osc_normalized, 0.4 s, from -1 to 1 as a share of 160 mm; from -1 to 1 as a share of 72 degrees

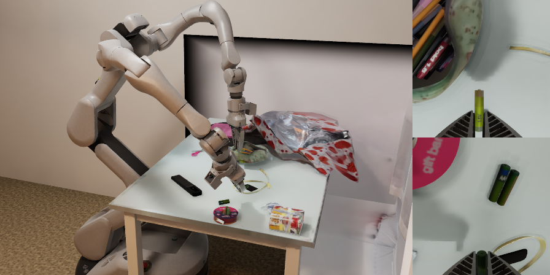R 572 -223 63, 13 61 -78, -82 51 26, 8. L 470 92 103, 6 -1 -100, 74 -67 6, 8. Camera 975 -1732 845, -32 88 -34, 94 34 0

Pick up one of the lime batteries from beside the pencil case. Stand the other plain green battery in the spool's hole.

[-0.066, -0.051, 0.053, 0.270, 0.154, -0.356, 0.92, 0.082, -0.215, 0.110, -0.239, 0.167, 0.526, 0.92]
